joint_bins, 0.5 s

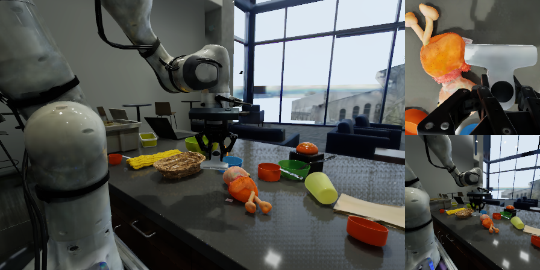R joints -17 -21 10 -154 6 134 -39, 387 -47 121, 0 0 -100, -46 89 0, 32. Camera -112 -431 337, 73 65 -20, 66 -75 -2

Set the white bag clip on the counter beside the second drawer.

139 138 146 126 134 141 151 1
